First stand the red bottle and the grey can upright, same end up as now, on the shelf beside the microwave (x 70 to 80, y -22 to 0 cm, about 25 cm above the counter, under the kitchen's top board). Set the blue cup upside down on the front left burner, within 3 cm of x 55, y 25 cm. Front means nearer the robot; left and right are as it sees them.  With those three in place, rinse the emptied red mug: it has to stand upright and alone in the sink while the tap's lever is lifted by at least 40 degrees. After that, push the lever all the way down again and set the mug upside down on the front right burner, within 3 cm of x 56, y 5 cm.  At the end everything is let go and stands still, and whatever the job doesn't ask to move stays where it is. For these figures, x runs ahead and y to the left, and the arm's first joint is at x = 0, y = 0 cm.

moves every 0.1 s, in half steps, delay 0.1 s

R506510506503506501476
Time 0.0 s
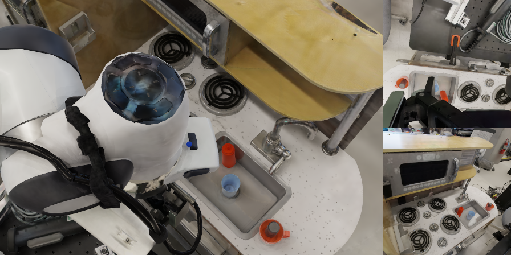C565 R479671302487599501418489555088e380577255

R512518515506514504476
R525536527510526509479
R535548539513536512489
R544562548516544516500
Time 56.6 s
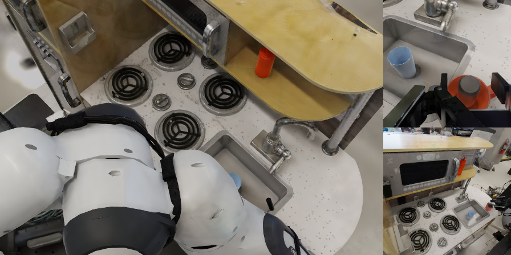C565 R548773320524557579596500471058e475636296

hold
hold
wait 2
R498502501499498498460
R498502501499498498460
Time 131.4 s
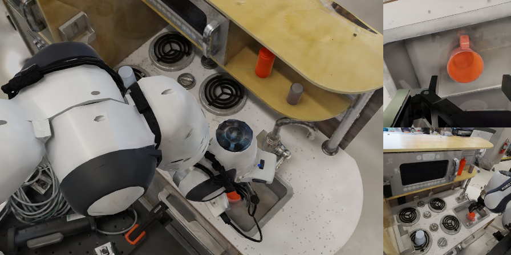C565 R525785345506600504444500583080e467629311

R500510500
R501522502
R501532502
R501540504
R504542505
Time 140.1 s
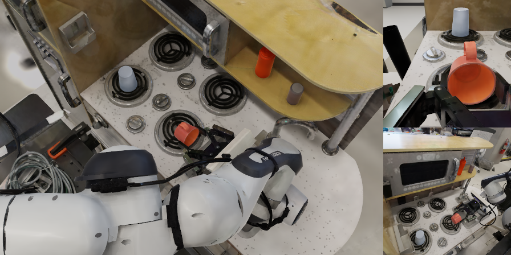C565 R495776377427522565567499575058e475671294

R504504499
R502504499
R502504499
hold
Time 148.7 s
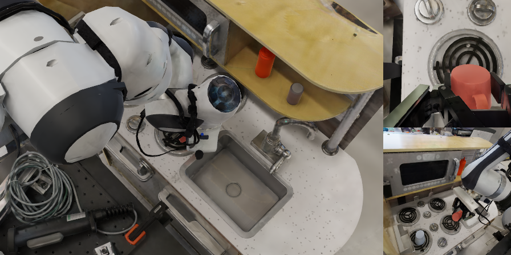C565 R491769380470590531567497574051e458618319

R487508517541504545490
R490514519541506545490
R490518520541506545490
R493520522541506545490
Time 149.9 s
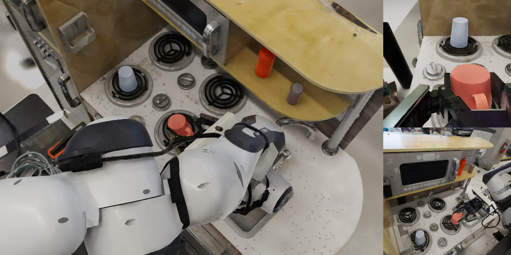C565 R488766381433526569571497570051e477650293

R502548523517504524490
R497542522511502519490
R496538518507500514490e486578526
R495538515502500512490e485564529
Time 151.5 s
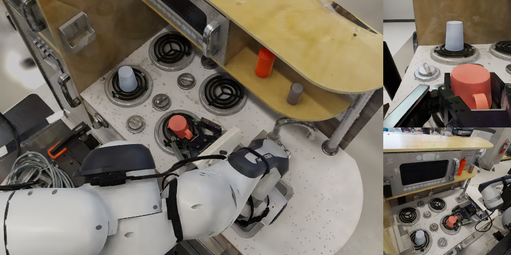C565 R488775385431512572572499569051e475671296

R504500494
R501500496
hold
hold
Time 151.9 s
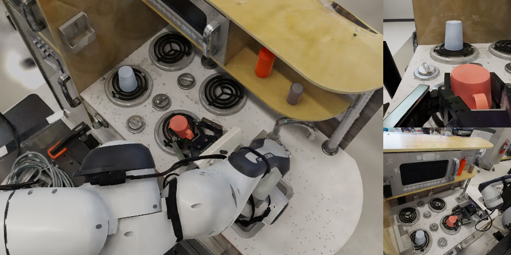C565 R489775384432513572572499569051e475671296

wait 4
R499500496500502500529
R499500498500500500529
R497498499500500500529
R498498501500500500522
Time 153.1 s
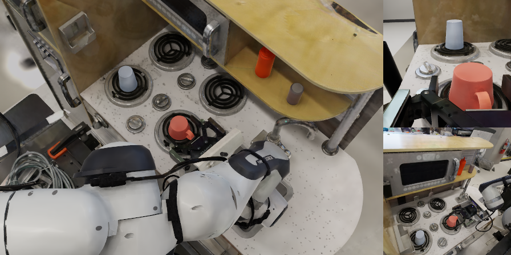C565 R489776383432512572573500569080e475669294

R558408435490502491500e520384478
R557392427485502486500
R541388430476502481500
R526394440470502475500
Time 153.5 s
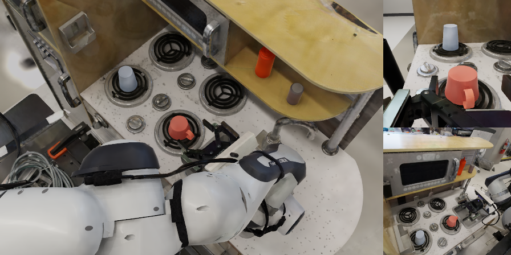C565 R499765375434520573574499567080e477656292

R509412452471502476500
R495426462473502478500
R486452473480502486500
R484474484487502492500
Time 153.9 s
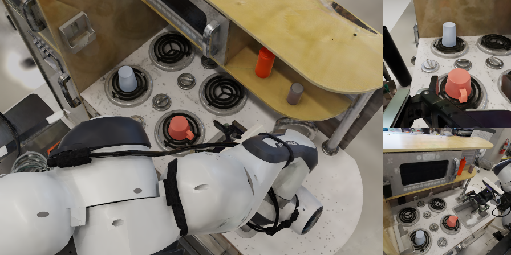C565 R503753369438536570574498567080e476637290

R485490493492502496500
R489498500
R494500502
R499498504
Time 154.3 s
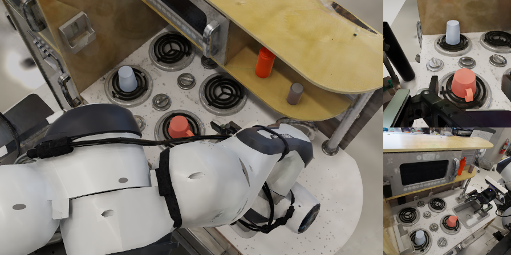C565 R500753367439539569575500566080e474631291

R502496506
R501494504
R501496502
hold
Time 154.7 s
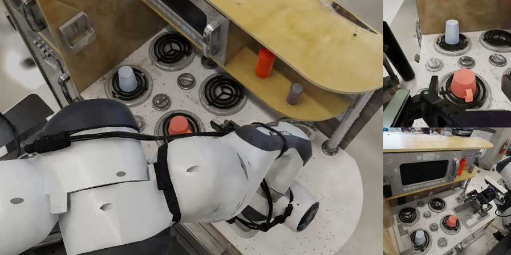C565 R501752368439540569575500566080e474630292

hold
hold
hold
hold
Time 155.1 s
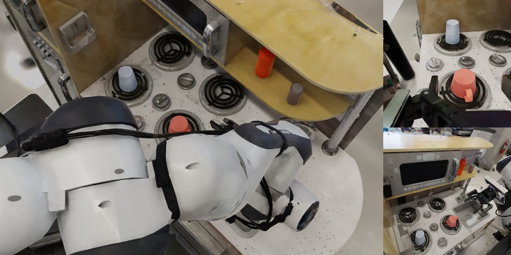C565 R500752368439540569575499566080e474630292

hold
hold
hold
hold
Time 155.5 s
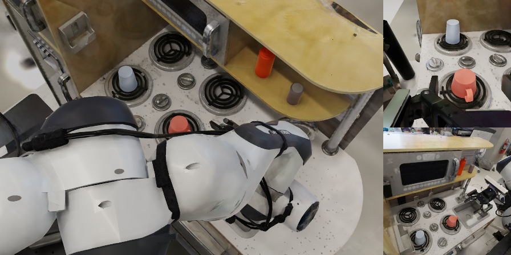C565 R500752368439540569575499566080e474630292

hold
hold
hold
hold
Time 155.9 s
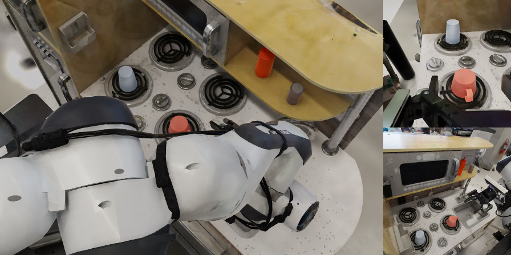C565 R500752368439540569575499566080e474630292

hold
hold
hold
hold
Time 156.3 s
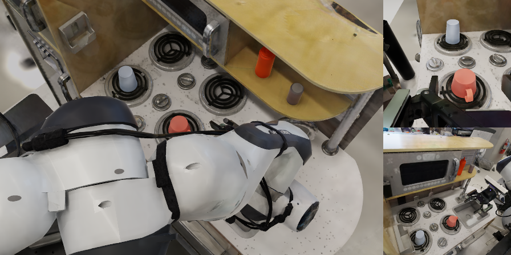C565 R500752368439540569575499566080e474630292

done
